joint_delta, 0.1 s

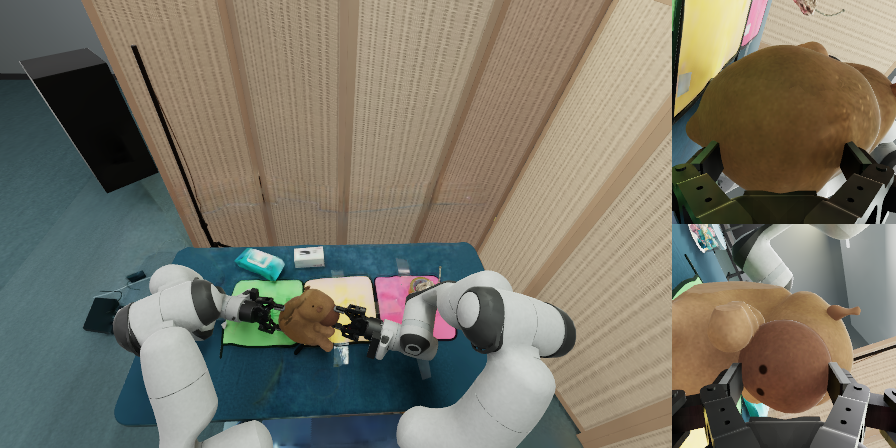R joints -42 28 38 -149 101 106 68, 428 -19 158, 34 94 4, 29 -14 95, 62. L joints 24 47 -5 -110 -57 76 4, 451 164 109, -26 -96 6, 34 -3 94, 85. Camera -96 10 1159, 69 -3 -72, -3 -100 2

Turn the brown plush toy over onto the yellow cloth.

R486478503497506514662501 L473459504457438545358499
